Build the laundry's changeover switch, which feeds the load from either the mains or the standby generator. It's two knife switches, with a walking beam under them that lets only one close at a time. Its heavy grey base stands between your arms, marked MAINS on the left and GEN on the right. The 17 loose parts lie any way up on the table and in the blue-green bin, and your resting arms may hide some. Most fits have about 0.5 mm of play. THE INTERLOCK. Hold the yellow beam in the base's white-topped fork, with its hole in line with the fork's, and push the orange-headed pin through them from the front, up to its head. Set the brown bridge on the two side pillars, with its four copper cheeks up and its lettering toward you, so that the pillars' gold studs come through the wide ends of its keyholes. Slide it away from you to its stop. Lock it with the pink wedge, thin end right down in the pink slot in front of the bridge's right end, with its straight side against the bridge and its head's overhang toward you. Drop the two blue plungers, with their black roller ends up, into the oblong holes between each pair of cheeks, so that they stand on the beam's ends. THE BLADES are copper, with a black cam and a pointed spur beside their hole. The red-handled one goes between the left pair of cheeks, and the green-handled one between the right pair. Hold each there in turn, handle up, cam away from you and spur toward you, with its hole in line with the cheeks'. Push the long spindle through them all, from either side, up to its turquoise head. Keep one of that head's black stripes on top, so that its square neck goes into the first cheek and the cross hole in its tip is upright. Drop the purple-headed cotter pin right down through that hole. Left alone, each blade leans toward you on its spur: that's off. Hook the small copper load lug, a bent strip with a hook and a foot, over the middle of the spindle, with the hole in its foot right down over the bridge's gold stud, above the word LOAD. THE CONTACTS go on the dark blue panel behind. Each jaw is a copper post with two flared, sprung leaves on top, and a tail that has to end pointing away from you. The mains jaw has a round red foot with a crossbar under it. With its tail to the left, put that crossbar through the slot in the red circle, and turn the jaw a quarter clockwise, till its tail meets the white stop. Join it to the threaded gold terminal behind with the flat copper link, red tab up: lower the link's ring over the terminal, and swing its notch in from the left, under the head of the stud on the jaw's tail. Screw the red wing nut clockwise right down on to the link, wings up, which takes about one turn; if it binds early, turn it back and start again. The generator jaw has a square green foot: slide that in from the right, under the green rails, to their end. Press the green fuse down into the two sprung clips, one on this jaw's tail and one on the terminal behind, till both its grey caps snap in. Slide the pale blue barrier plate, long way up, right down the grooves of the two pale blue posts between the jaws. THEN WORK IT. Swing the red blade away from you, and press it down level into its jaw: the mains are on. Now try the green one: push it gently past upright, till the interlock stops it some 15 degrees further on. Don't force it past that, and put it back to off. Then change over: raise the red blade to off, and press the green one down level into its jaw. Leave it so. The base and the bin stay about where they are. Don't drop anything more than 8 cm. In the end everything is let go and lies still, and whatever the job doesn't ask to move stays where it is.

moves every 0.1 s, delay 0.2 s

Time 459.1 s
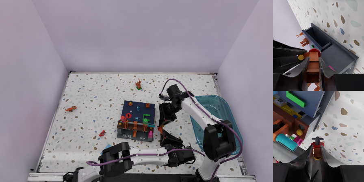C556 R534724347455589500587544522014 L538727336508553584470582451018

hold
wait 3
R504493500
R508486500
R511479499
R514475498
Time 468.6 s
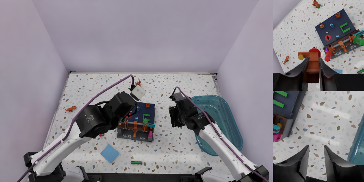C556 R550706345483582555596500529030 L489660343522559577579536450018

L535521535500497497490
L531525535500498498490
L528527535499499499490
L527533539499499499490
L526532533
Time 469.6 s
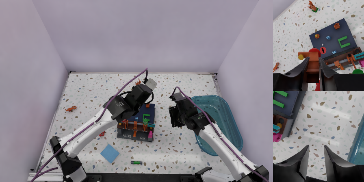C556 R550706345483582555596500529030 L499678361515564576582535455018

L513552510487493491490
L512553509486491490490
L507558510483489490490
L504560508482487489490
L504553506484489490490
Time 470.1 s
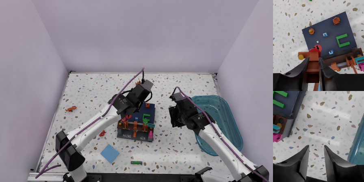C556 R550706345483582555596500529030 L497693364511573567588525459018

L498548506484486488490
L494543507485484487490
L490536512487481485490
L487531515490480484490
L497531513493486487490
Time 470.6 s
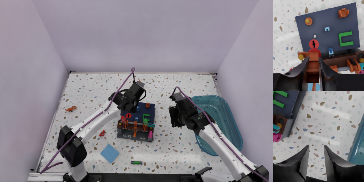C556 R550706345483582555596500529030 L490706365507583556596510473018

L506531508496492491490
L512528505497497494490
L514524505498498495490
L513522506498499496490
L513522504498499496490
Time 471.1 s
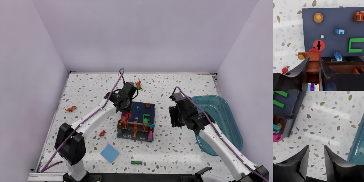C556 R550706345483582555596500529030 L485714367506585552599502485018

L512524503497500497490
L511525502496500498490
L511524502496500498490
L511524503496500498490
L510524502496500498490
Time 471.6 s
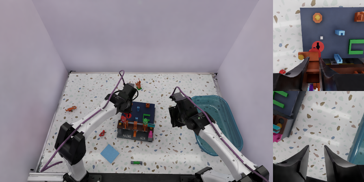C556 R550706345483582555596500529030 L486716367506585552599501485018

L510521502496500498490
L510519502497500498490
L510517503497500498490
L510517503497500498490
L510517502497500498490
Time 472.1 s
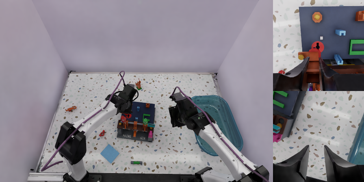C556 R550706345483582555596500529030 L486718367506585552599501485018

L509515502497500499490
L507510501
L504503501
L502497501
L501496501
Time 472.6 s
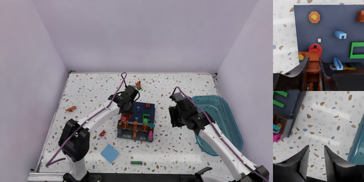C556 R550706345483582555596500529030 L487723367507587549599500486018

L501496501
L500496501
L500496501
L500496501
L500496501
L500497501
L500497501
L500497501
L500497501
L500498500
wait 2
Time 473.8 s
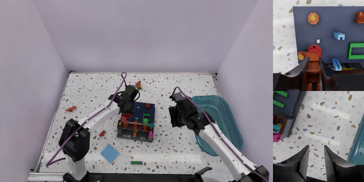C556 R550706345483582555596500529030 L488722368507587549599500486018

hold
L499501499
L499503499
L499503499
L499503499
L499503499
L499503499
L499503499
L499503499
L499503499
L499502499
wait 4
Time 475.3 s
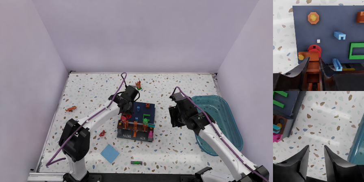C556 R550706345483582555596500529030 L488723368507587549599500486018

L500500500501500501490
L499501499
L499501499
L499501499
L500500500
L499500500
hold
L499500500
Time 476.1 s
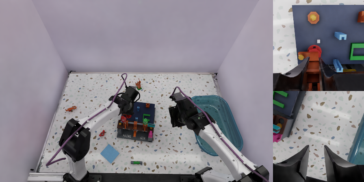C556 R550706345483582555596500529030 L488724367507587550599501486018

L499500500
L499500500
L499501500
hold
L500503500
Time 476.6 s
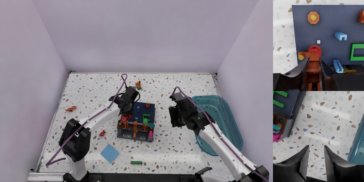C556 R550706345483582555596500529030 L488725367507586550599501486018

L499504500
L500506500
L500507500
L500508500
L500508501
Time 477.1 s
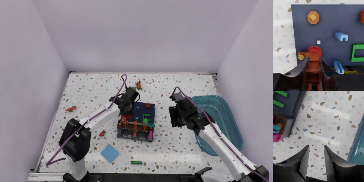C556 R550706345483582555596500529030 L488726367507586550599500486018

L500507501
L500505501
L500504500
L500504500
L499504500
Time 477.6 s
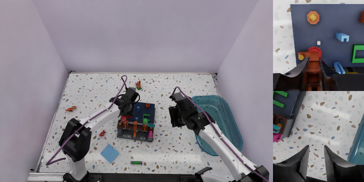C556 R550706345483582555596500529030 L488728368507586550599500486018

L500504500
L500504500
L500504500
L499503500
L500503500
L500503500
L500503500
L500502500
L500502500
L499502500
L500502500
L500501500
L503501500499507500490
L506501499499515499490
L506500499499522499490
L506500498499527498490
L506500497499530498490
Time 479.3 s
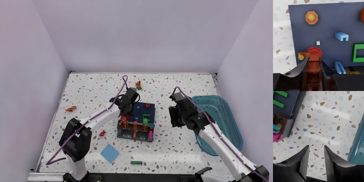C556 R550706345483582555596500529030 L488728367509586550597502478018

L506500496500531497490
L506500496500532497490
L505500495500533497490
L505500495499533497490
L504500494500534497490
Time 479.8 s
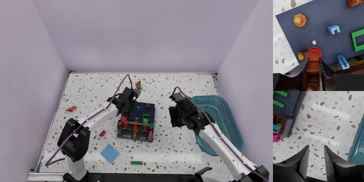C556 R550706345483582555596500529030 L489728367524587543586502448018

L504500494500534498490
L504499493500534498490
L503499493499533498490
L502499493499533498490
L502499493498533499490
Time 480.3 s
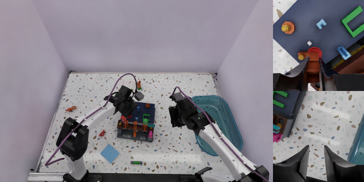C556 R550706345483582555596500529030 L489728366538586533562502421018

L501499493498533499490
L501499493498533499490
L500499492498533499490
L499498492498533499490
L499498492498533499490
